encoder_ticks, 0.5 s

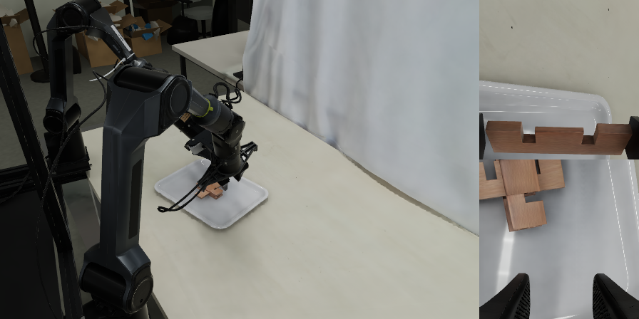R joints 36 110 -65 18 29 -81, 320 -30 79, 21 33 -92, 95 17 28, 33. L joints -30 104 -42 5 -13 -73, 355 78 86, 59 -39 -71, 32 -69 65, 73. Camera -21 -738 656, 39 74 -55, 89 -46 0
2460,3296,1310,2258,2376,1128,33,1710,3233,1568,2107,1903,1219,73

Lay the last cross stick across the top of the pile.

2376,3297,1349,2445,2381,1172,26,1655,3216,1551,1921,2034,1091,33
